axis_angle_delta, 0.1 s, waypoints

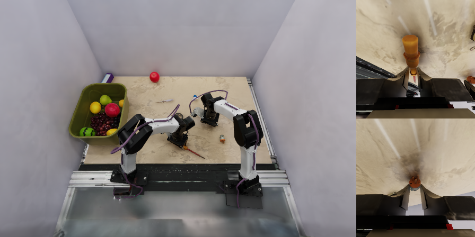R 379 -161 27, 13 -5 -99, 97 -22 14, 32. L 207 30 19, 0 1 -100, 91 -42 0, 18. Camera -163 31 953, 51 4 -86, 9 -100 1

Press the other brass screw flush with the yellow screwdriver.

right position: 0.0 0.0 0.1; rotation: 0.70 0.13 -0.70 0.2; gripper: 0.0
left position: -0.2 0.1 0.0; rotation: 0.00 1.00 -0.04 0.8; gripper: 0.0
